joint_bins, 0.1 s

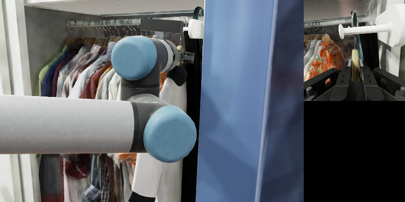R joints -229 -94 101 -184 -38 3, 589 -167 805, 100 6 -3, 6 -99 -8, 12. Camera -130 -414 838, 89 40 -21, 40 -91 0

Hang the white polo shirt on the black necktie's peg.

128 128 128 127 128 128 0
